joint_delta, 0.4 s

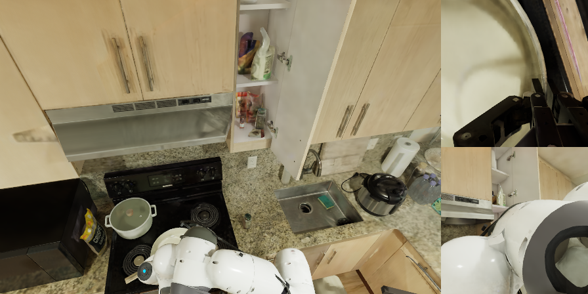R joints 75 60 -18 -109 -17 165 16, 343 445 118, 28 -16 -95, -87 37 -32, 10. Camera -218 289 1463, 74 -16 -65, -21 -98 0

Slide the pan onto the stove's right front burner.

R487424443341511577559490
